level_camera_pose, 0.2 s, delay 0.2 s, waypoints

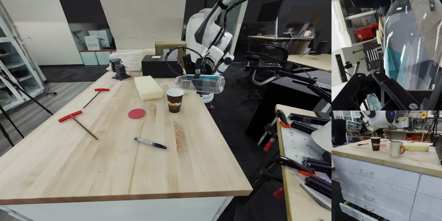R 126 186 454, -39 20 -90, 30 95 8, 66. Camera 364, -1 56 83, 100 1 0
R531546363461520410530595508066

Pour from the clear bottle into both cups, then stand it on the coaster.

R532547363461520410529595509026
